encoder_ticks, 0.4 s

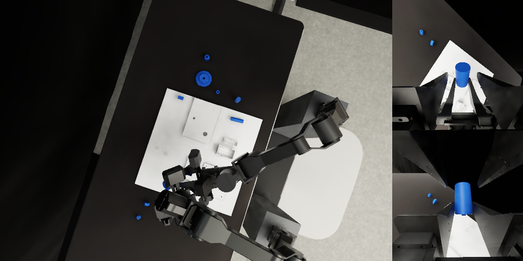R joints 51 121 78 29 21 -17, 425 177 161, 85 48 -23, 53 -76 37, 29. L joints -5 101 96 -56 2 -45, 434 201 200, 47 -8 -88, 53 -77 36, 57. Camera 414 40 1196, 2 -4 -100, -93 -38 0
2631,3430,2938,2379,2287,1852,29,1986,3202,3137,1415,2070,1539,57

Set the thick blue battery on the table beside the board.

2631,3430,2938,2379,2287,1852,22,1987,3209,3122,1436,2073,1539,57
